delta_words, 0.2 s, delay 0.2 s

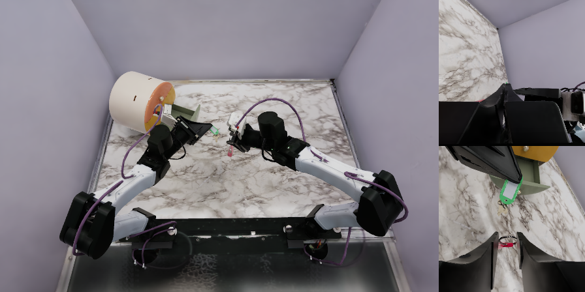R 40 731 455, -82 37 43, 34 -27 90, 30. L -45 702 486, 61 5 79, 33 -93 -19, 2. Camera 954, 0 87 50, 100 0 0

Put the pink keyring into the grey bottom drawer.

R right 8 up 2 tipnear 9 cw 5 tipleft 5 close 13 L left 42 up 12 near 15 tipnear 1 cw 2 tipleft 24 close 2
